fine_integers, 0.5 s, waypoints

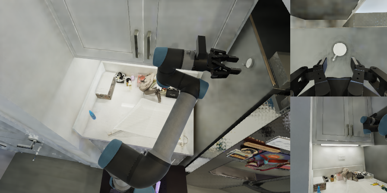R 451 -269 729, 0 -100 0, -100 0 0, 50. Camera -6 -2 1159, 53 8 -84, 15 -99 0
45116,-26930,72882,12106,-12141,12117,4991

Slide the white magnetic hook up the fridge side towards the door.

44878,-29646,74847,12085,-12139,12102,5000
